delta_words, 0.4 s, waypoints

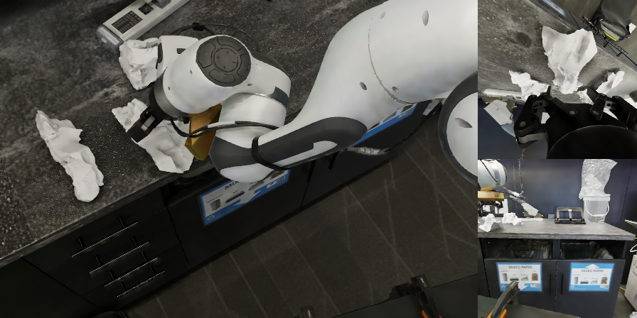R -170 766 494, -44 85 31, -56 1 -83, 89. Camera 865, 0 89 46, 100 0 0

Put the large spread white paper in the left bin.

R left 26 down 64 away 14 ccw 2 tipleft 1
